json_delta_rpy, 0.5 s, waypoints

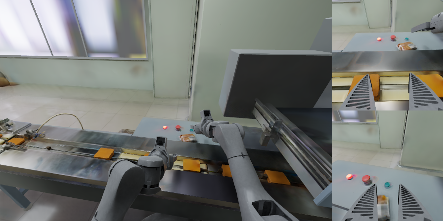R 589 -169 110, 83 7 -55, 8 -100 0, 59. L 360 33 98, 75 -11 -65, -15 -99 0, 99. Base. Camera -120 25 640, 86 1 -50, 0 -100 0

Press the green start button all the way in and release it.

{"done": true}
